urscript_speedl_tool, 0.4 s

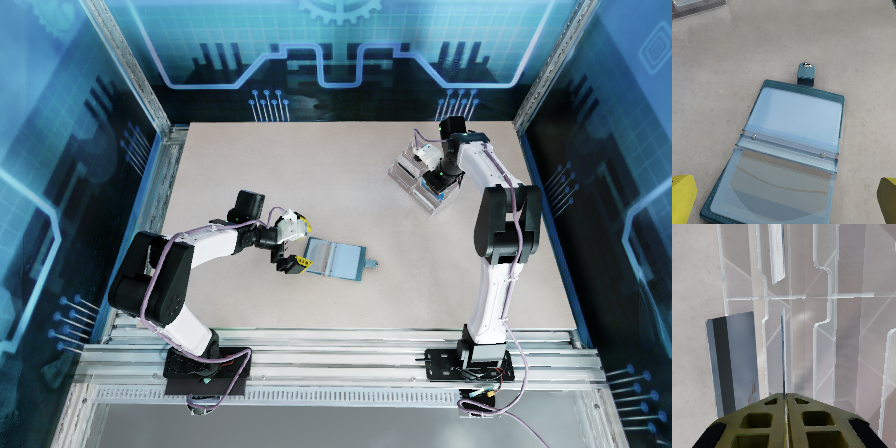R 270 876 624, -5 97 25, 79 -11 60, 0. L -80 866 433, 86 51 5, 7 -1 -100, 93. Camera 953, -1 87 50, 100 1 0

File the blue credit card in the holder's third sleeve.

speedl(in_tool([0.018, 0.005, -0.078, -0.01, 0.01, 0.00]), a=5) # right
rq_move(255) # right
speedl(in_tool([0.000, 0.000, 0.000, 0.00, 0.00, 0.00]), a=5) # left
rq_move(1) # left
